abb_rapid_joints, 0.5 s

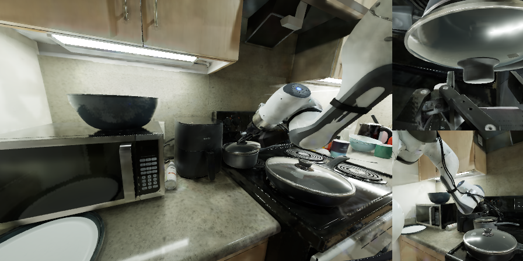R joints 26 24 -42 -117 -57 190 56, 730 -74 154, 72 -19 -66, 8 98 -20, 69. Camera 262 427 331, 88 -42 -21, -42 -91 3
MoveAbsJ [26.1,24.4,-41.5,-117.5,-57.0,190.4,56.0], vmax, fine, tool0;
g_MoveTo 69.4;

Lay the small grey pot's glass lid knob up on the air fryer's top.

MoveAbsJ [18.5,26.2,-33.0,-113.1,-56.2,186.8,54.6], vmax, fine, tool0;
g_MoveTo 70.1;
